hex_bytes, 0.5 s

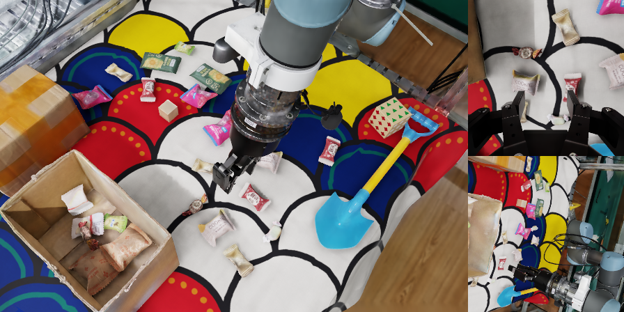R 32 625 311, -16 98 -9, 67 18 72, 55. Camera 744, 4 87 49, 100 -4 0

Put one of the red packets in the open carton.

7B687E8B08008008005EB
